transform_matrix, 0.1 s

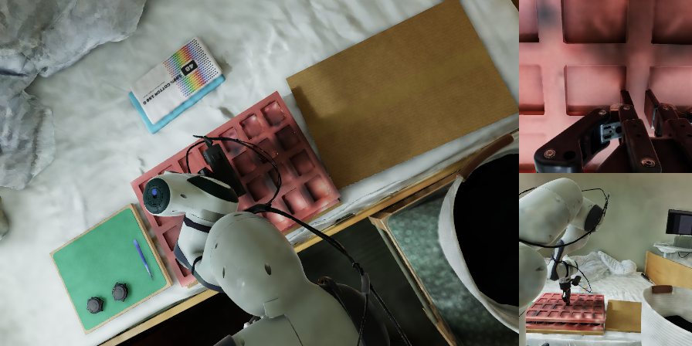R 305 -500 88, -12 -7 -99, -52 86 0, 18. Camera -6 -457 1137, 20 -8 -98, -98 -2 -20
matrix: -0.848 -0.515 -0.121 0.305 -0.510 0.857 -0.070 -0.500 0.140 0.002 -0.990 0.088; gripper: 0.018

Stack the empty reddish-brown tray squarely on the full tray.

matrix: -0.855 -0.503 -0.127 0.303 -0.498 0.864 -0.076 -0.495 0.148 -0.002 -0.989 0.090; gripper: 0.000
